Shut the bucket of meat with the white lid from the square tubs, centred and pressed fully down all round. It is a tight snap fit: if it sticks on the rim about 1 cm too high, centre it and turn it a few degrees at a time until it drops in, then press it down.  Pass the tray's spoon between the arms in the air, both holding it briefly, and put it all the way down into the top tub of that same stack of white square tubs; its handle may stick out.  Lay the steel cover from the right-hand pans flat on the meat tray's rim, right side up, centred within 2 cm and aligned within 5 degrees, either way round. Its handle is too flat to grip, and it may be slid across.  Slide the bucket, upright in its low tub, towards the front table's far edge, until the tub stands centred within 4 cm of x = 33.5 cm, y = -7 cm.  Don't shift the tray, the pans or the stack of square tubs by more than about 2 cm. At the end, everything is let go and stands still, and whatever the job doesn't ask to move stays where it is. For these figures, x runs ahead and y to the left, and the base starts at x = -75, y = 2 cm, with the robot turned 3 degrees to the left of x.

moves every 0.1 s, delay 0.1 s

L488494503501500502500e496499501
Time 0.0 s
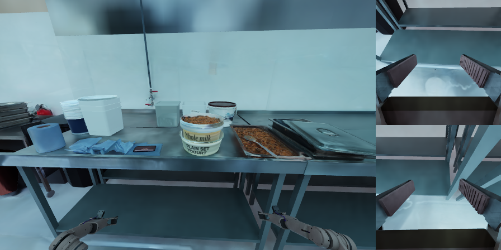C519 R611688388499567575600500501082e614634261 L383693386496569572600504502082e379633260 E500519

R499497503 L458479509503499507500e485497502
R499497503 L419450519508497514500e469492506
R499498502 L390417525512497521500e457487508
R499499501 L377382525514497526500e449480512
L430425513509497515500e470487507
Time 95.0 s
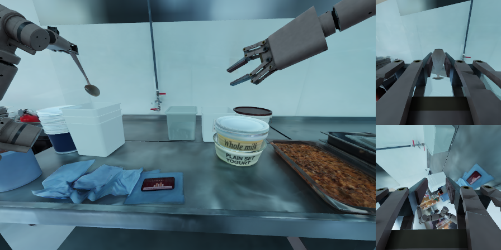C520 R534499355436544563517588456037e638493278 L365469416468506595595501532022e374525321 E500519

L497500500
hold
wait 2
L499513506499500499490e494507501
L495548522496501497490e481523502
L491589537490501496490e468538501
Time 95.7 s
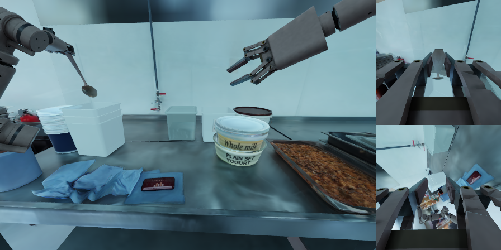C520 R534499355436544563517588456037e638493278 L365477420469508595595499531022e370529320 E500519

L486618537485499496490e463542495
L485619526485499497490e465538491
L488584513489499498490e476525492
L493534503495499499490e491510496
L499505500
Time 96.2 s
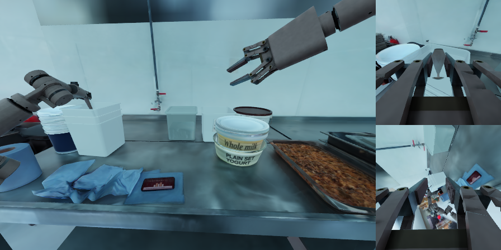C520 R534499355436544563517588456037e638493278 L359524432469529591595501532022e356544319 E500519

hold
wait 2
L500504500
L500508500
L500510500
L499510500
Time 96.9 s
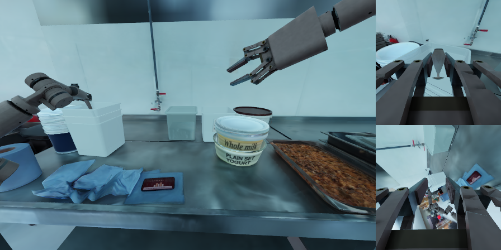C520 R534499355436544563517588456037e638493278 L360526432469529591595501532022e355545318 E500519

L499505500501500500525
L500502500501500500525
L500501500500500500520
hold
hold
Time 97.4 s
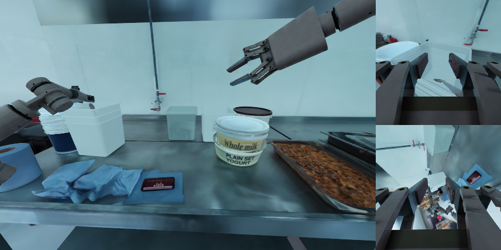C520 R534499355436544563517588456037e638493278 L360527432470528591595500532044e354546318 E500519

hold
hold
L500494500
L500488500
L500491500
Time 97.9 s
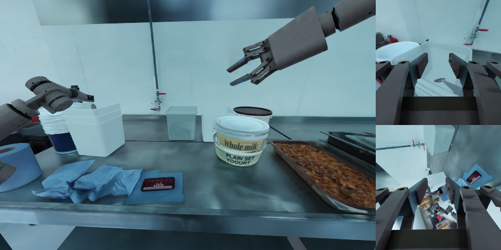C520 R534499355436544563517588456037e638493278 L359525432469528591595500532044e355546318 E500519

L501491500
L500488500
L501491500
L501491500
L500488500
